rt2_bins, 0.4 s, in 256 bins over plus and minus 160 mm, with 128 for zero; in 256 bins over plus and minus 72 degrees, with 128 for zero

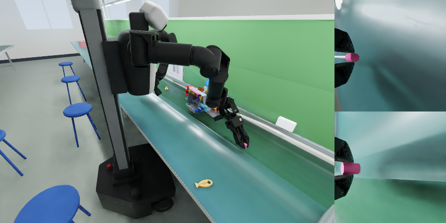R 495 -457 57, 18 -69 -70, 97 25 0, 20. L 44 401 56, -37 60 -71, -76 -63 -13, 15. Camera -78 -940 647, 23 83 -51, 96 -27 0

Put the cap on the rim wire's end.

0 128 128 128 128 128 128 237 138 143 140 130 124 151 255
